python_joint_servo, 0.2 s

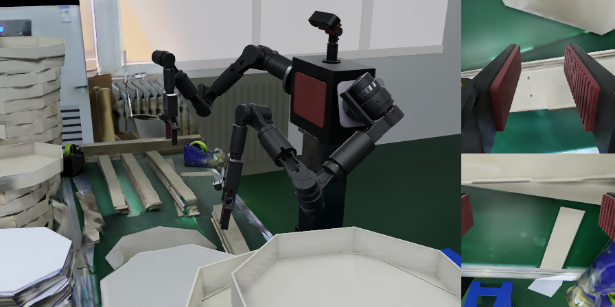R joints -69 61 125 -111 45 142 15, 444 -427 188, 0 2 -100, 2 -100 -2, 86. L joints 36 71 -50 -104 -49 113 -62, 444 260 134, 19 6 -98, -26 -96 -10, 34. Camera 938 1678 920, -32 -88 -34, -94 34 0
right.servo_j([-1.196, 1.066, 2.180, -1.936, 0.785, 2.484, 0.267])
right.gripper.move(0.086)
left.servo_j([0.624, 1.235, -0.876, -1.807, -0.848, 1.970, -1.085])
left.gripper.move(0.034)

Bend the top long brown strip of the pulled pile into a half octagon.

right.servo_j([-1.188, 1.065, 2.176, -1.932, 0.784, 2.486, 0.269])
left.servo_j([0.674, 1.217, -0.933, -1.801, -0.855, 1.970, -1.291])
left.gripper.move(0.036)
